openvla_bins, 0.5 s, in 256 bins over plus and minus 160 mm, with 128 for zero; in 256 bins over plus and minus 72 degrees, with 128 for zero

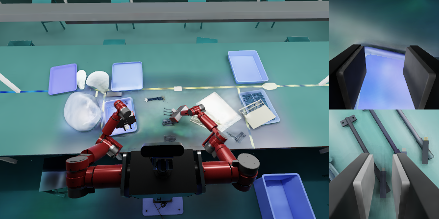R 70 42 1520, -43 8 90, 64 -67 37, 15. L -278 137 1338, 5 62 78, -93 32 -19, 35. Camera 1376, 1 -48 -88

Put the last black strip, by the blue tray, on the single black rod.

134 124 110 128 128 128 68 128 128 128 128 128 128 114
